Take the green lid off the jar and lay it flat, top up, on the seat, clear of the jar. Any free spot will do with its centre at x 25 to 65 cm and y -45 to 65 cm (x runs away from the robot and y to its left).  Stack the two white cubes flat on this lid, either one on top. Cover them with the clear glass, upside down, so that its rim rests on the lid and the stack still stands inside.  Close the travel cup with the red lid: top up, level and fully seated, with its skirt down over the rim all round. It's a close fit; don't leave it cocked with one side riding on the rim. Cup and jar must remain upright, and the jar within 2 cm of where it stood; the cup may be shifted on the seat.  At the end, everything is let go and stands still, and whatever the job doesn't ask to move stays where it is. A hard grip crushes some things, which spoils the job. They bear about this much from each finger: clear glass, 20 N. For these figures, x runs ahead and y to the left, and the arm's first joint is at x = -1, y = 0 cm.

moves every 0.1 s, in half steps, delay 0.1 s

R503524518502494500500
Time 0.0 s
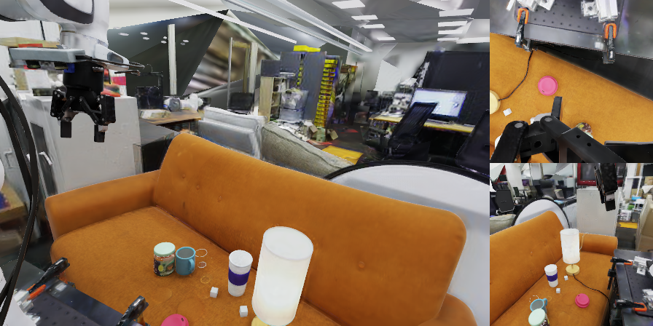C521 R411545383495597475403502526088e391455284

R504550534502488500500
R505562542502484500500
R506578546502478500500
R509584549502476500500
R511584551502474498500
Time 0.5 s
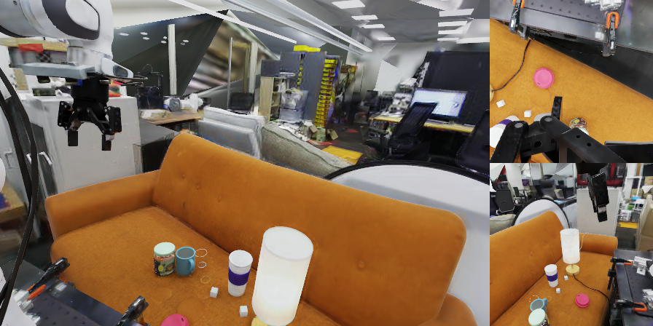C521 R411553389496597477402501520088e393453290

R513586550502472498500
R513586552504472497500
R513584552504472497500
R513584552504472497500
R513586552504472499500
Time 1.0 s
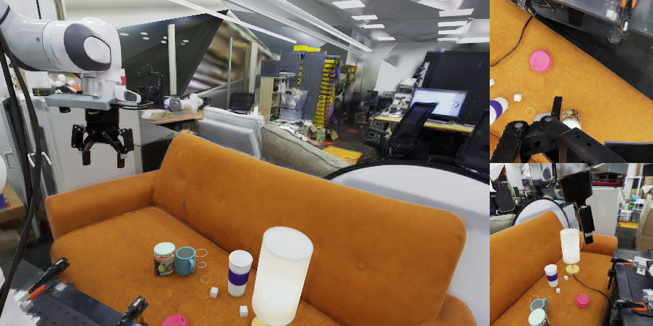C521 R413568399500598480400501506088e397450305

R512584553504474499500
R512584555502474500500
R512584557502472500500
R513580559504472499500
R511580563504474501500
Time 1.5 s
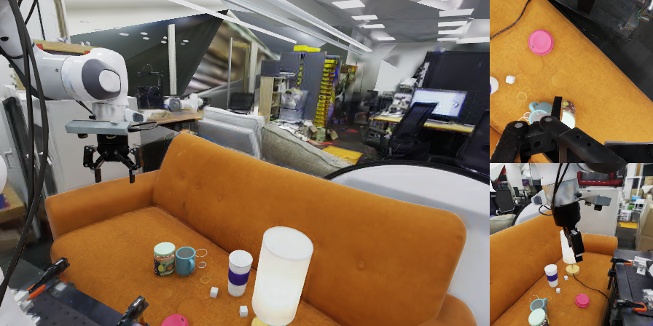C521 R415584407503598483400501492088e401450321

R514582565504474501500
R513580563504474501500
R516582564502474502500
R518584564502474502500
R522584565504474501500
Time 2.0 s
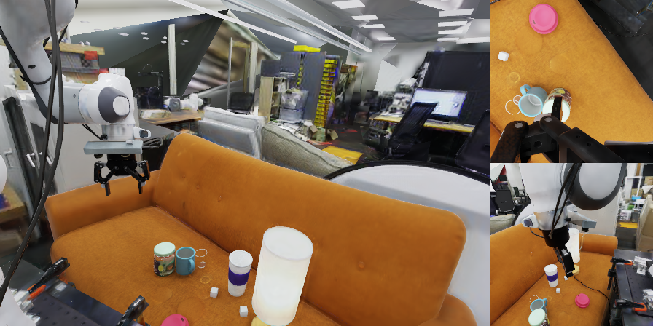C521 R416598417504599486403501477088e406453339

R522586565504474501500
R522586565504476501500
R522584563505476503500
R522584565505476503500
R522586565505474503500
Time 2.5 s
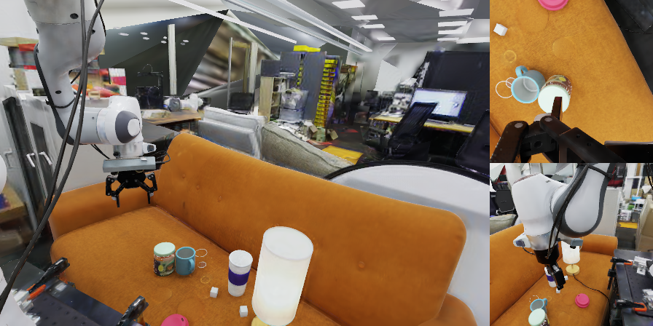C521 R418613427505599489407501465088e411461355

R522584565504476501500
R520586566505476503500
R518588568507476503500
R518586566507474503500
R520588566507474503500
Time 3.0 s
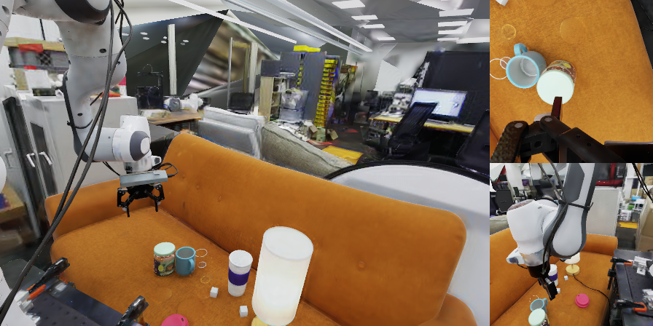C521 R420628437504600492412500453088e416472369

R520588566505474503500
R520586566505476503500
R520586567507476503500
R518588568507476503500
R516586566507476503500
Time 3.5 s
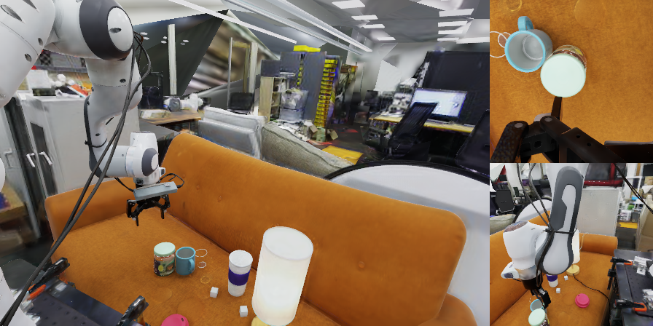C521 R422643447503600495419500441088e420486379

R515580562505478505500
R512570555505480505500
R511558549505484505500
R509548541505486503500
R506538535505488503500
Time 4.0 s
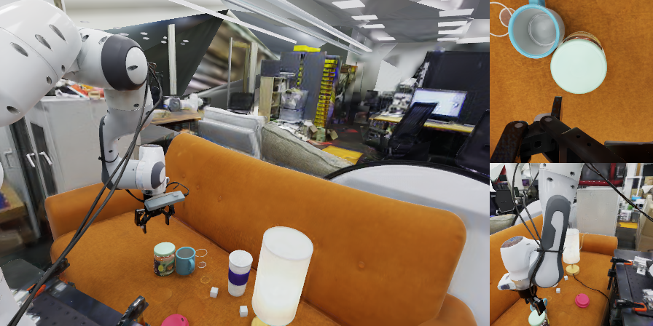C521 R424655455501600497426499433088e423499386

R503530530505488503500
R503524526505490503500
R504516520504492501500
R505516515502492502500
R502516512502492502500
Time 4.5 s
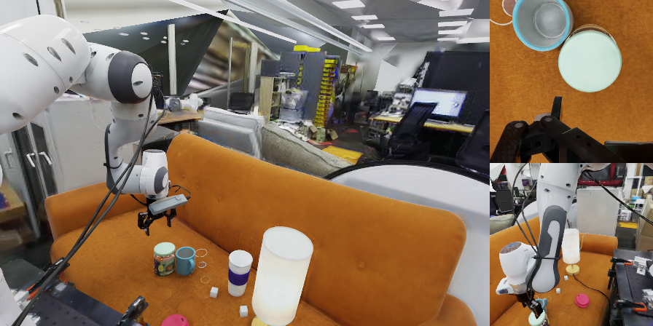C521 R424661459501600499428499430088e424505388

R502518512502494502500
R502516510502494502500
R501512508502494502500
R501506508
R501502506
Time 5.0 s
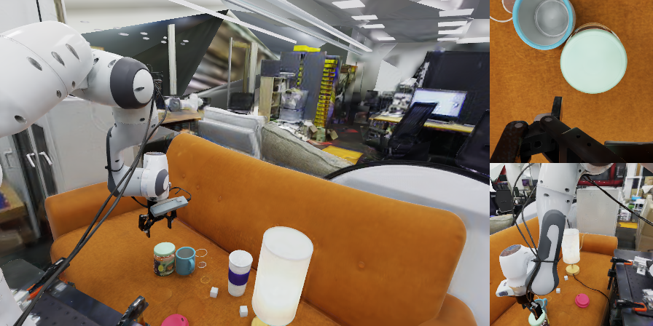C521 R424663460501600499429499429088e425508389

R501500506
R503500506
R503500504
hold
hold
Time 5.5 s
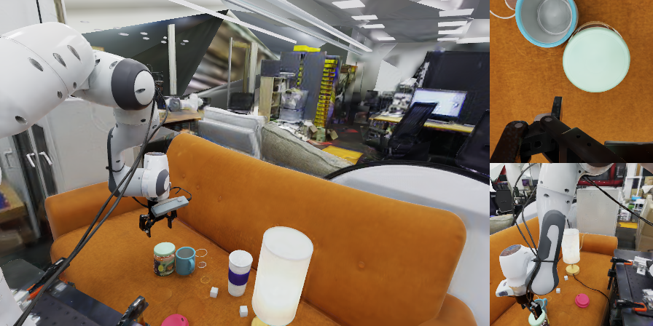C521 R425663460500600500430500428088e425508389

hold
hold
hold
hold
hold
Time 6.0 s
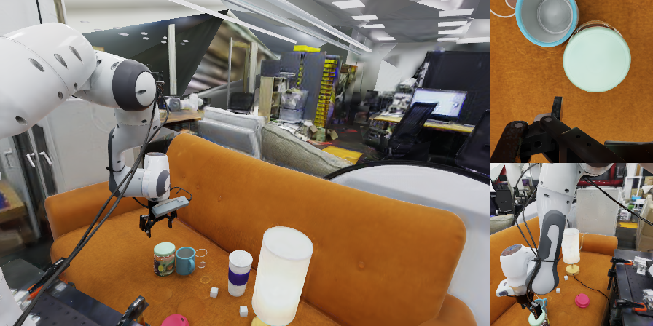C521 R424663460500600500431500428088e426509389

hold
R501530504494500503500
R503554506491500504500
R503570506487502506500
R503558506489502506500
R501554506491502506500
R499546504492502503500
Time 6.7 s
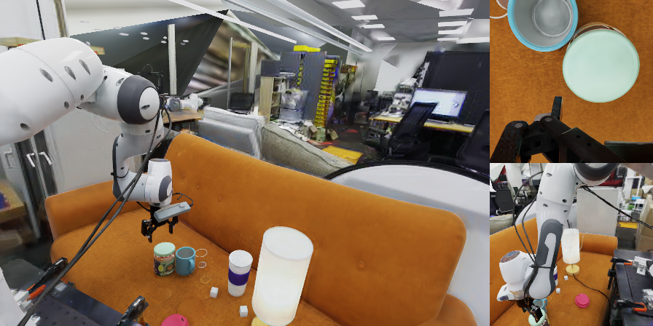C521 R425671461498600496431496428088e427516390

R496540503494502503500
R494536501494502503500
R494530499494502503500
R496526499494502503500
R496522499
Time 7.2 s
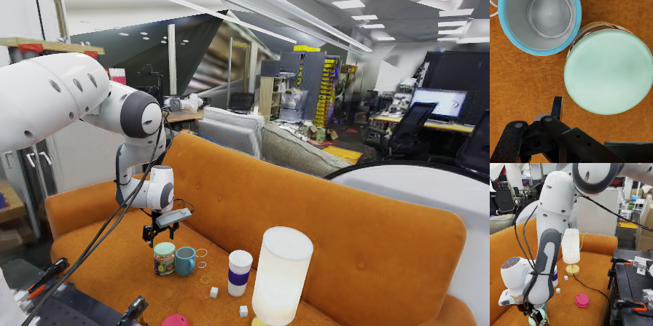C521 R425678461497600495431494428088e428524391

R496520499
R495520497494500503500
R495516497494500503500
R495510497
R495506497
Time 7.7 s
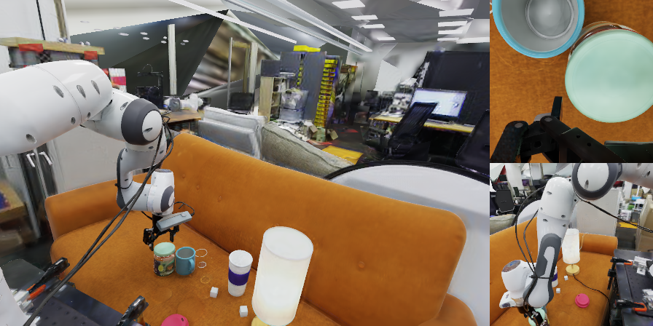C521 R425682461497600495431494428088e428527391

R495502497
R495500495
R495498497
R497500496
R498500498498502500460
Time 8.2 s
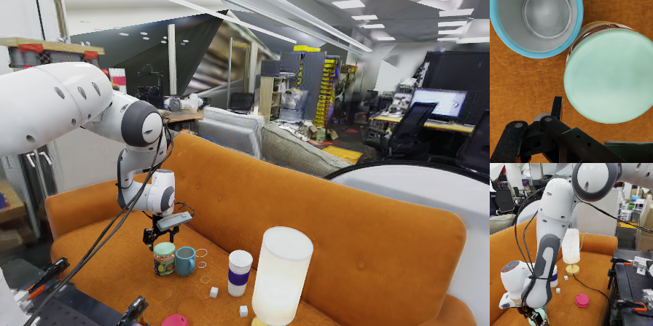C521 R425682461496600493431492428088e428528391

R500500498500500500460
R500500498500500498460
R500502498500500498460
R500500498500500498460
R500500498500500498460
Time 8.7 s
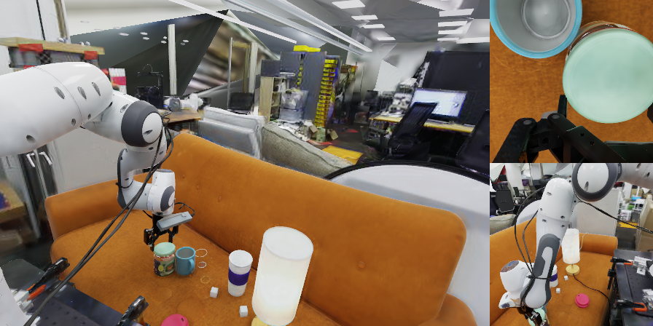C521 R425682461495600492431491428079e428528391

hold
hold
hold
hold
hold
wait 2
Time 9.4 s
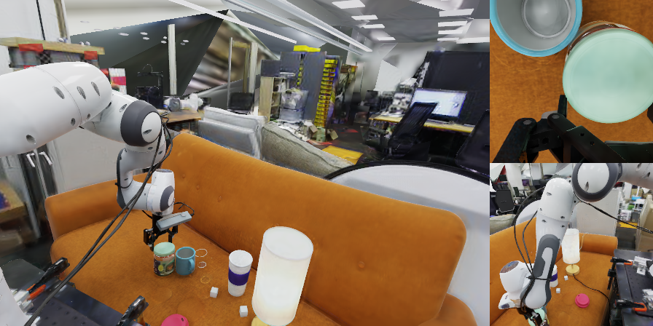C521 R424682461496600492431492428079e427528391

hold
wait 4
R502484498
R502470498
R494454499
R486442502
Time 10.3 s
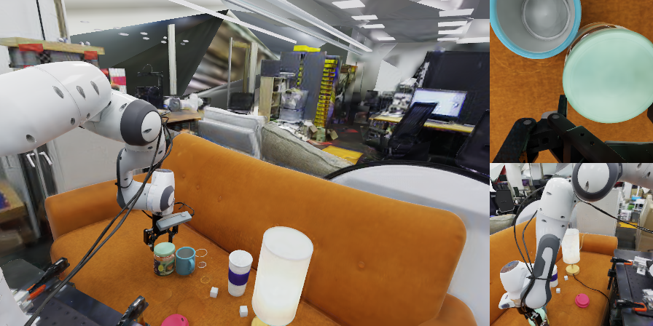C521 R425682461496600492431492428079e427527391

R459436509502500502490
R433436514
R415440515504500501490
R404450517
R400460520506500501490
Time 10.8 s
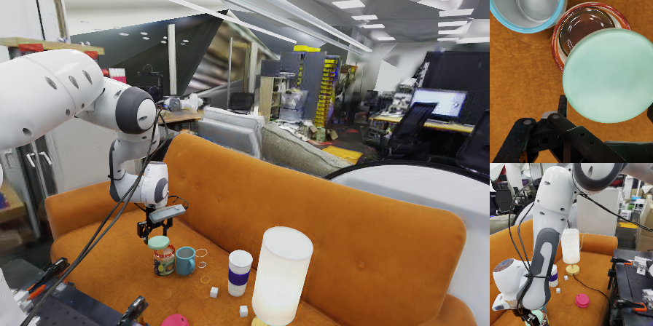C521 R417674463497600493430493429079e423521392

R404470521506500501490
R409492524509500503490
R415510525509500503490
R423524526509500503490
R432548527508500501490
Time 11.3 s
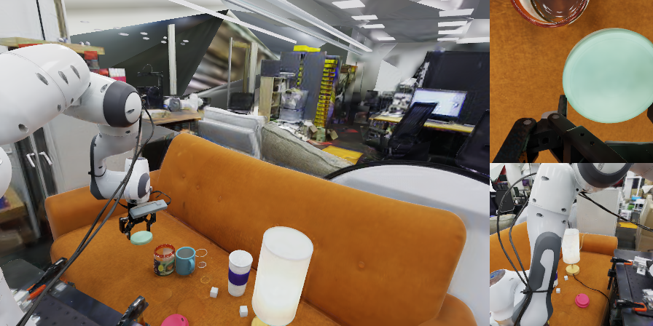C521 R399672465497600495431494428078e414520393

R439568531508500501490
R444578537508502501490
R446586538511502502490
R446590540511502502490
R450586539511500502490
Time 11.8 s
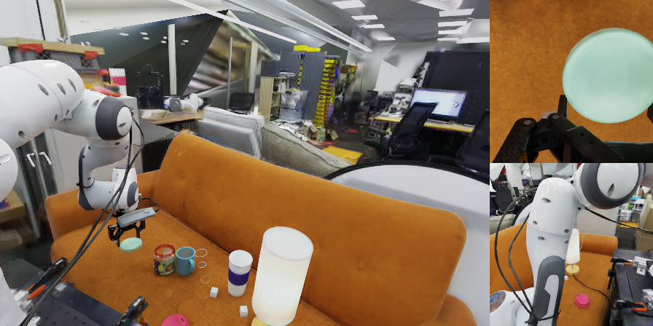C521 R387683466498600496431496428078e406530395

R464564539511500502490
R470556538511502502490
R476548537509502503490
R480544534509502503490
R481540530506502501490
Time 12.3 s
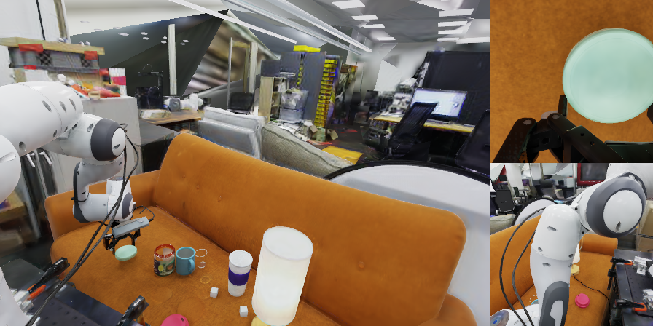C521 R381694467497600499431497428078e402542394

R483536528506502501490
R486526525
R492522524
R498520521
R499522518
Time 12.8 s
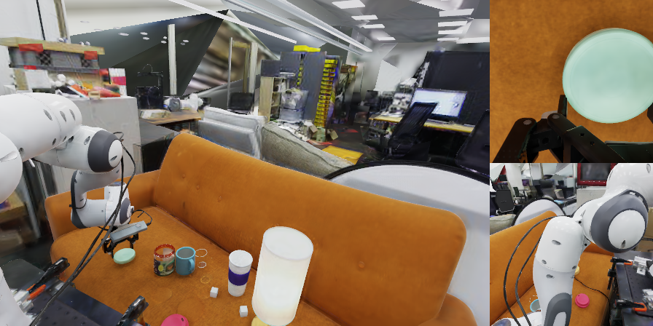C521 R378700469497600501431499428078e400549393

R501524516
R499522516
R499516514
R499508514
R499504514
